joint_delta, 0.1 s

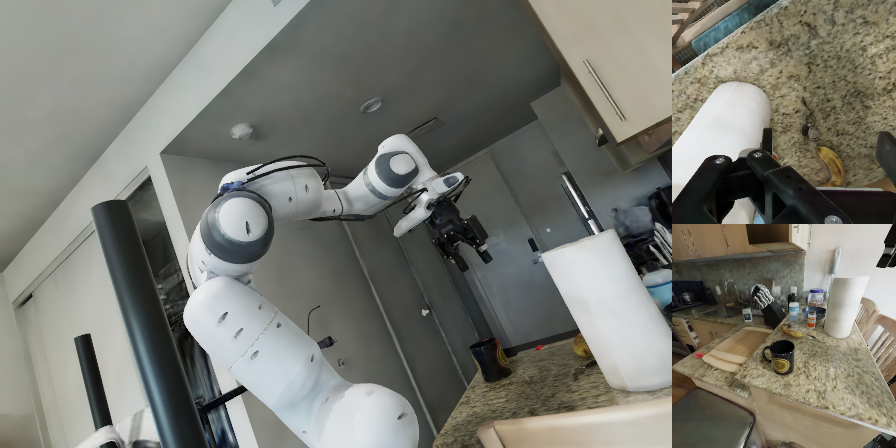R joints 3 -29 7 -121 0 102 9, 433 75 316, 17 -3 -99, 3 100 -3, 74. Camera -198 -590 347, 45 87 20, 85 -35 -39

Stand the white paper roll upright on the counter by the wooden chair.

R489576474602494478458500
